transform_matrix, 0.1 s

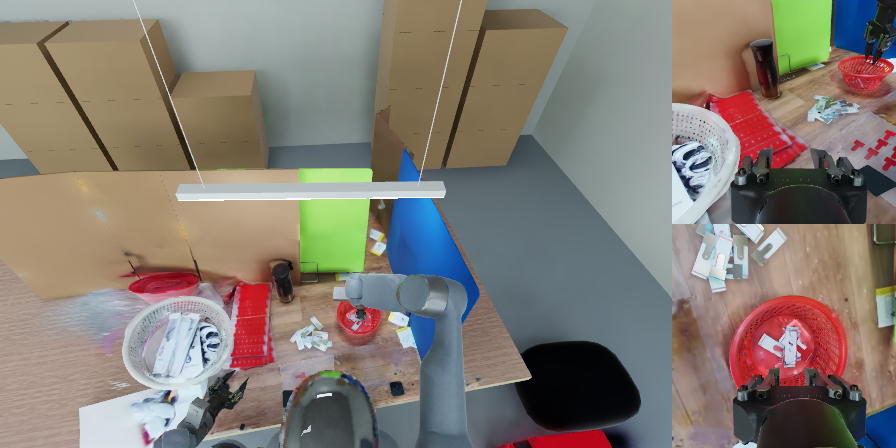R 574 -90 88, 23 -9 -97, 97 -5 23, 32. L 301 315 149, 79 -26 -55, -38 -92 -12, 51. Camera -73 -11 1296, 68 3 -73, 4 -100 0
right matrix: 0.072 0.971 0.228 0.574 0.994 -0.052 -0.093 -0.090 -0.079 0.233 -0.969 0.088; gripper: 0.032
left matrix: 0.477 -0.381 0.792 0.301 -0.303 -0.917 -0.259 0.315 0.825 -0.116 -0.553 0.149; gripper: 0.051

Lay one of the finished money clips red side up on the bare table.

right matrix: 0.095 0.980 0.175 0.582 0.994 -0.082 -0.078 -0.087 -0.062 0.181 -0.981 0.075; gripper: 0.031
left matrix: 0.443 -0.416 0.794 0.299 -0.349 -0.896 -0.275 0.309 0.826 -0.155 -0.542 0.148; gripper: 0.034
